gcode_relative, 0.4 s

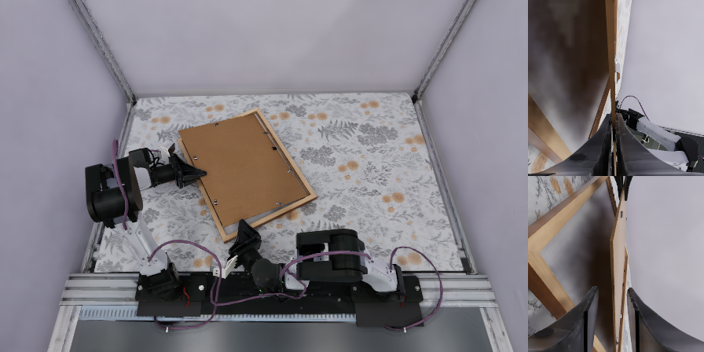R 163 110 76, 78 62 -6, 20 -16 97, 28. L 349 241 76, 44 -87 -22, 12 -19 97, 3. Camera -158 19 959, 49 2 -87, 1 -100 -2

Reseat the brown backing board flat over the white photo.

T1 G91 G1 X-1.7 Y-15.5 Z16.9 A-3.6 B7.6 C-0.5 S28.0
T2 G91 G1 X0.0 Y0.0 Z0.0 A0.0 B0.0 C0.0 S0.0
